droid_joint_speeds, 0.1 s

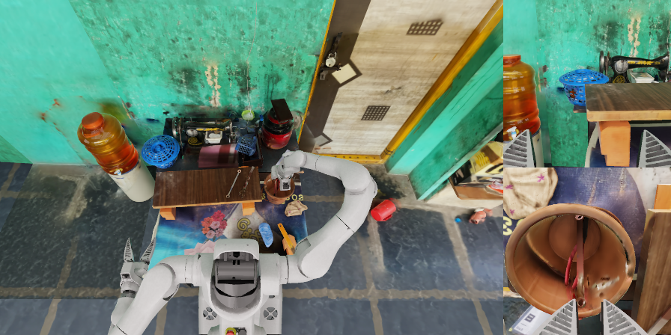R joints 78 -42 -148 -109 -27 24 34, 539 -194 214, 31 7 -95, -10 99 4, 24. L joints 139 31 -18 -106 -44 -53 -9, 203 467 197, 98 3 -21, 3 -100 0, 108. Camera -163 -19 1507, 51 -3 -86, -1 -100 3

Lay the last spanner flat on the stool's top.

[-0.03, 0.09, 0.03, 0.17, 0.04, 0.19, 0.02, 0.79, 0.00, 0.00, 0.00, 0.00, 0.00, 0.00, 0.00, 0.08]
